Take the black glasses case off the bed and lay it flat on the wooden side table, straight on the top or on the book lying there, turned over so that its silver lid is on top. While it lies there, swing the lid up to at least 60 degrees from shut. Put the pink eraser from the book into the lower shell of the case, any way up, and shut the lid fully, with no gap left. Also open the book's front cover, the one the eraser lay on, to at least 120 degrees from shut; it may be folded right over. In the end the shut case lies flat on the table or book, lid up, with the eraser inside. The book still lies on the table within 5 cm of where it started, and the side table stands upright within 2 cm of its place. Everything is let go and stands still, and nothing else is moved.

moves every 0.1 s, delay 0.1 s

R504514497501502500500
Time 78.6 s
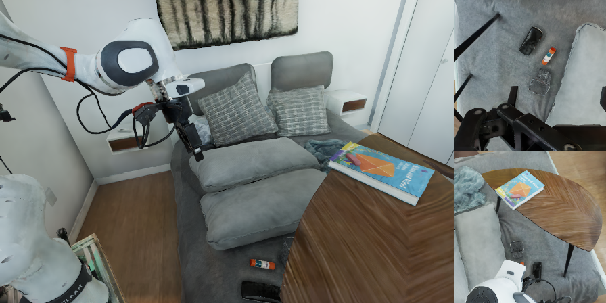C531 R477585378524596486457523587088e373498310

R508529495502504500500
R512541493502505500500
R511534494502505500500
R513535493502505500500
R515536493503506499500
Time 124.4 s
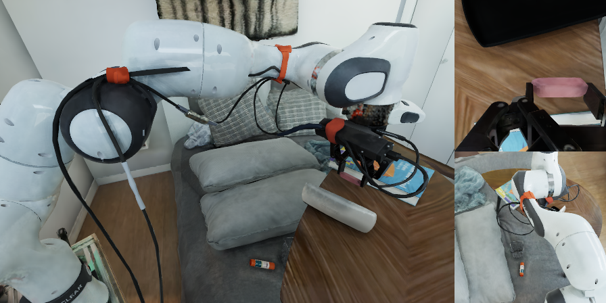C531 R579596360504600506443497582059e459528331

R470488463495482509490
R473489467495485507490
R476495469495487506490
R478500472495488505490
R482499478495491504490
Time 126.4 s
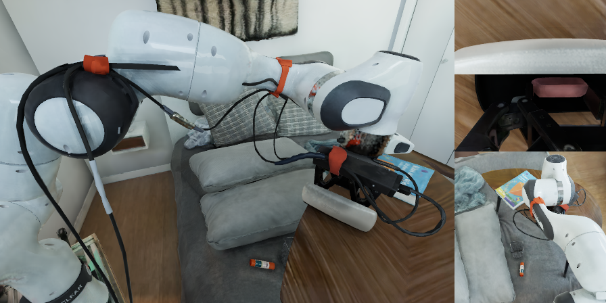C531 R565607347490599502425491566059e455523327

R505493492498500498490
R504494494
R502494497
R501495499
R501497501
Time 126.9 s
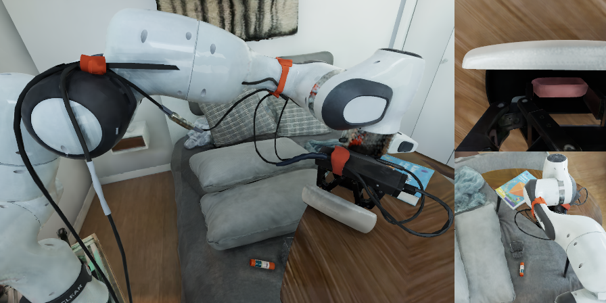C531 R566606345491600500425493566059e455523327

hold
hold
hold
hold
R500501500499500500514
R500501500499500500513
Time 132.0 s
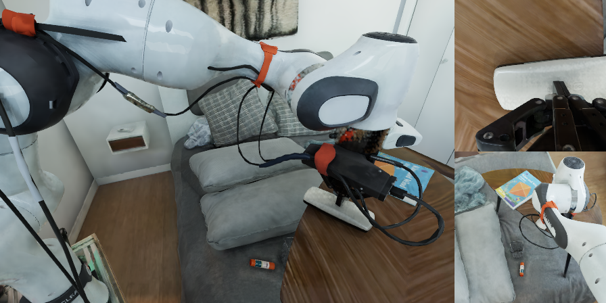C531 R565598343505599510433496574000e444512323

R504500502
R502500501
hold
hold
hold
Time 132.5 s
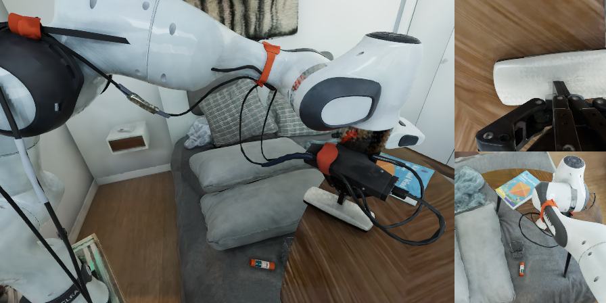C531 R566598344506599512433495574000e445512323

hold
R501488500503501496500
R502476501507501492500
R510476511511501487500
R513481520513500485500
R515492529513499484500
R516500535512498485500
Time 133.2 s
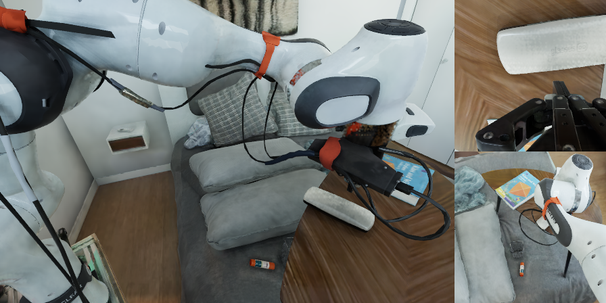C531 R574591348519595523435495576000e443511323

R510504529509498488500
R511507529509498488500
R513509527509498488500
R514511525508498489500
R511515521506498491500
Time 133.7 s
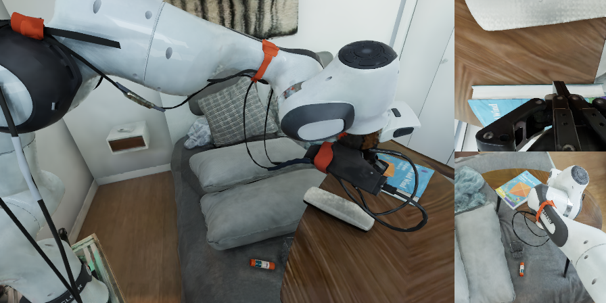C531 R581592361535587536435494576000e443511324

R508516516505498493500
R506515513504498494500
R504512510503498495500
R502510508502498495500
R501508507502498496500
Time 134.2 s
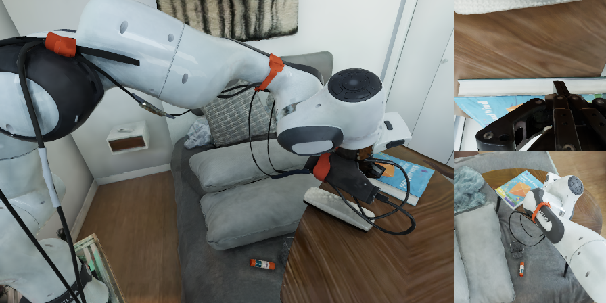C531 R586597367541581542435494576000e447514324

R500507507501498496500
R499507507501497496500
R499507507501497496500
R498506506501497497500
R497505503500498497500
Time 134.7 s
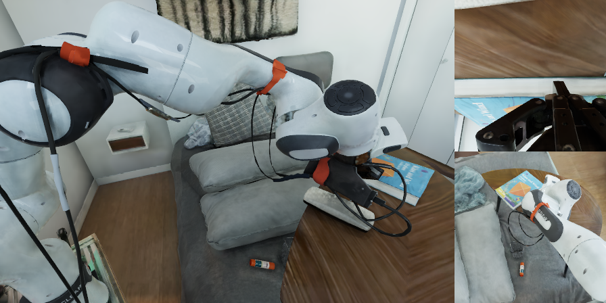C531 R587599369544578544435494576000e448516324

R496503502499498498500
R496501501499498498500
R495501501499498498500
R495501501499498498500
R495501501
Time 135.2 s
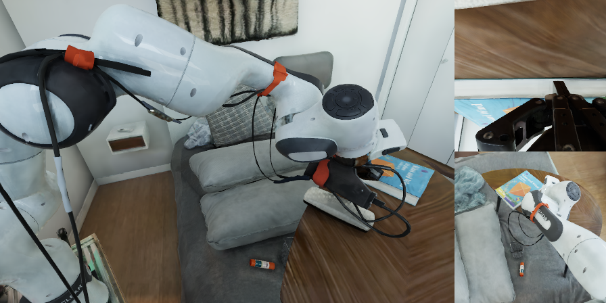C531 R588600370545578545434494575000e449516324

R495500500
R496499500
R497498499
R497497499
R498497500
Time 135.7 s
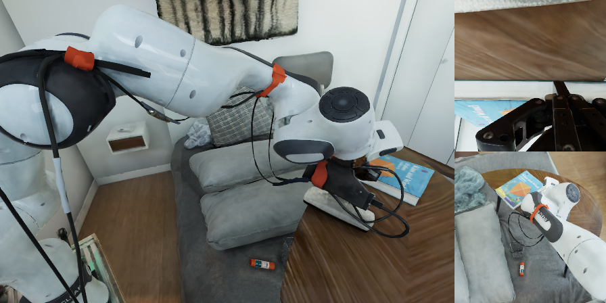C531 R587601370545577545433496574000e449516324

R498498500
hold
hold
hold
hold
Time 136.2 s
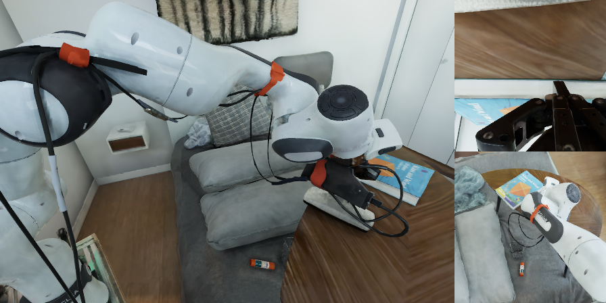C531 R586600370545577545433496575000e448515324

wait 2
R504505503501500500500
R507510506502500499500
R510513509
R513516510502500498500
R516513510
R518509510
R520504509
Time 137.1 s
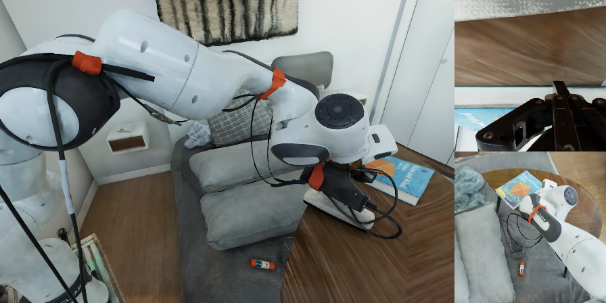C531 R587604373545577546434494575000e450517324

R521502510
R518501509
R516502508
R514498506
R513494505
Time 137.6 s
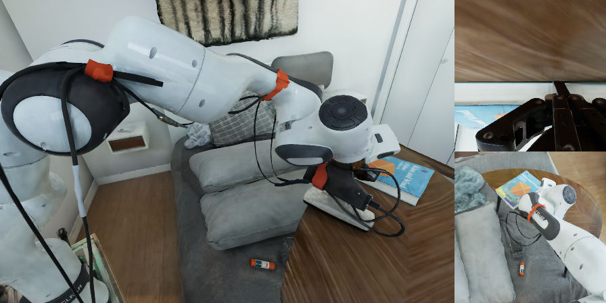C531 R589604374546576547433494574000e452519324

R514488506500500499500
R514485507
R516479509502500498500
R516474511503500497500
R520467515505501495500
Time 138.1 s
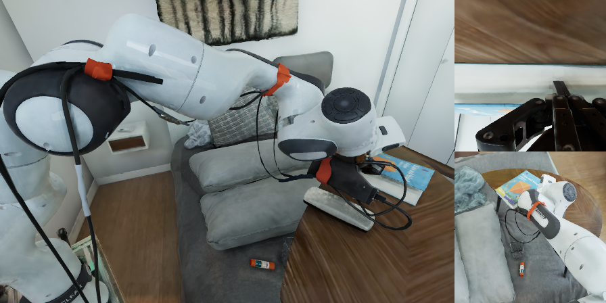C531 R592598375548573547433496574000e452519325

R523462518507503494500
R531460525509508492500
R538461529510512490500
R543473535509516490500
R546485539508517491500
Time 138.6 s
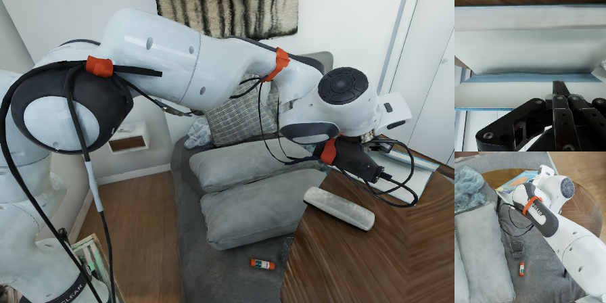C531 R600584381559564549438496578000e452520327

R544496536506516492500
R546504535504517492500
R546508532503518492500
R541508528502515493500
R537509528501513493500
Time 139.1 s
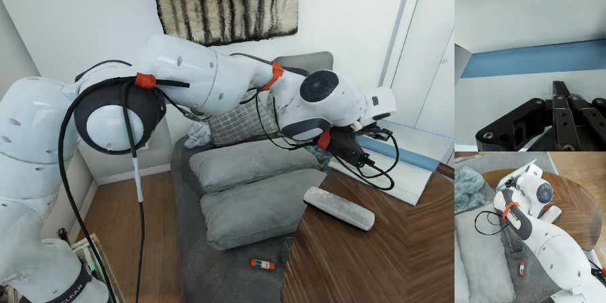C531 R611582393573556540456495589000e457528338

R533508525501511493500
R530507522500509493500
R525506520500507494500
R522505519500505495500
R519504517500504495500
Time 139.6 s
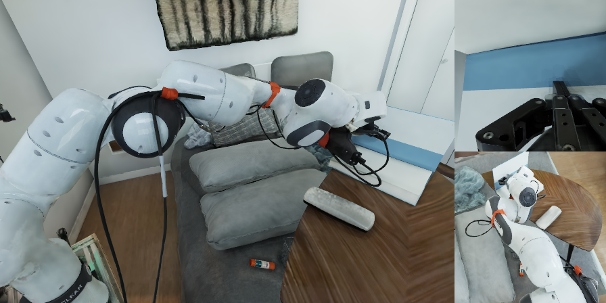C531 R619586399580552531467494594000e461540349

R517504516499503496500
R515505516499503496500
R513505517499502496500
R512506518499502497500
R510505517499501497500
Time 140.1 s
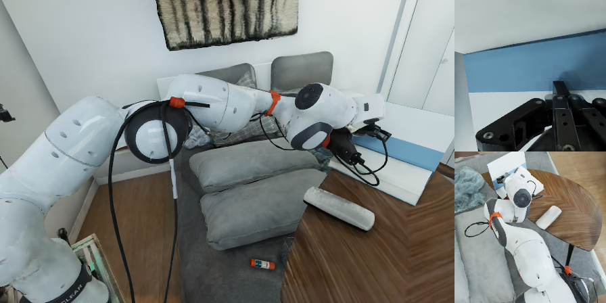C531 R623587401583549528472494596000e463548353

R508504515498501498500
R506503513
R504502512
R503503512
R502503511
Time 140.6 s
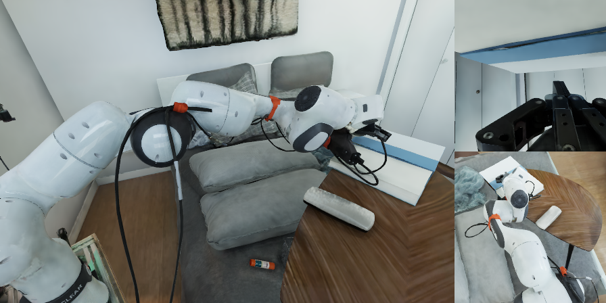C531 R624587402584547526473495596000e464552354

R502503510
R502501507
R502499504
R501498500
R500498499
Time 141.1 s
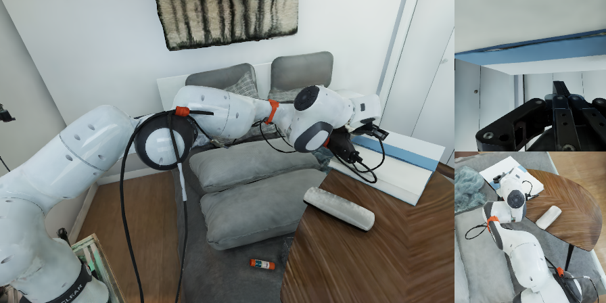C531 R625588405584548526473497596000e464555355

hold
hold
hold
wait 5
R489491495500500502522
R479482492499500505522
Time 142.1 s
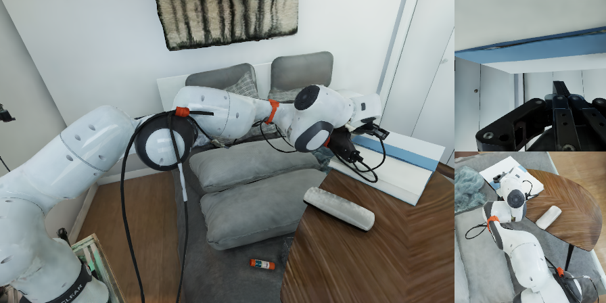C531 R625588405584547526473497596002e464554355

R469474489498499507540
R460469490497499509532
R454469490496498510540
R451472489495498511535
R450474486495498511540
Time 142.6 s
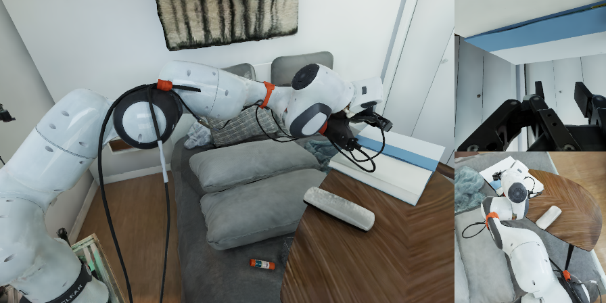C531 R618577401581553525474495596045e458540354

R451476485495499510539
R461485488496499508530
R472495493497499505521
R482503497499500503511
R488506499
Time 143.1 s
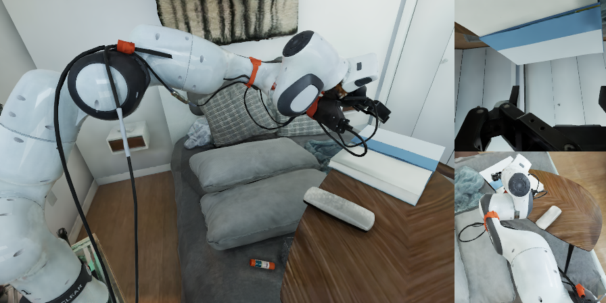C531 R607568397576561523473497596087e448525352

R492506501
R493502502
R495499502
R497497501
R499496500
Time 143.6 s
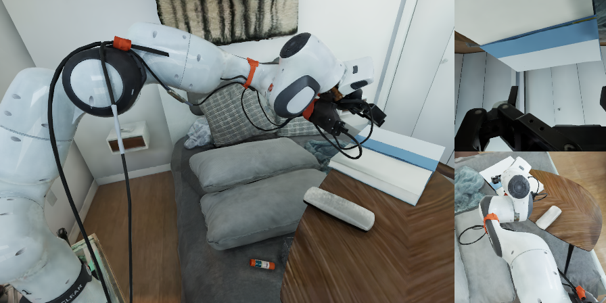C531 R605570397575562523473497596088e447524352

R500497499
hold
hold
hold
hold
